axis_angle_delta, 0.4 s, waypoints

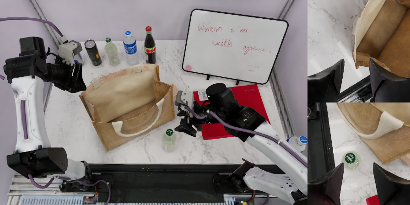R 173 -57 235, 18 85 -49, 98 -18 3, 52. L 290 297 299, 49 -40 -77, -50 -86 14, 44. Camera -157 -1 970, 48 4 -87, 1 -100 -4

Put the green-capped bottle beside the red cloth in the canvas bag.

right position: -1.8 0.1 -2.6; rotation: -0.42 0.50 0.76 6.3; gripper: 5.2
left position: 0.0 -0.1 -0.1; rotation: -0.76 0.46 -0.47 0.3; gripper: 4.4
